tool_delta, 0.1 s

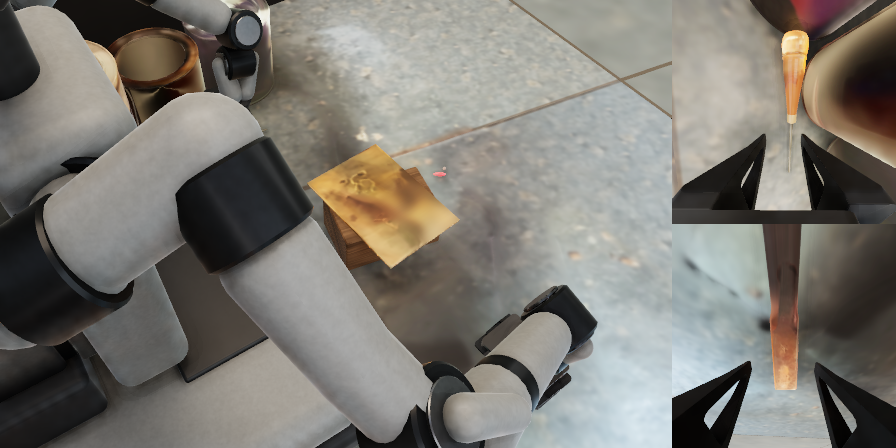R 259 877 381, 12 99 9, -60 -1 80, 74. L -228 879 872, -36 92 14, -48 -31 82, 42. Camera 947, -1 80 60, 100 1 0

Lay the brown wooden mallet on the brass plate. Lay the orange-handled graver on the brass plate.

R499502500500500499501 L499501501500499499499
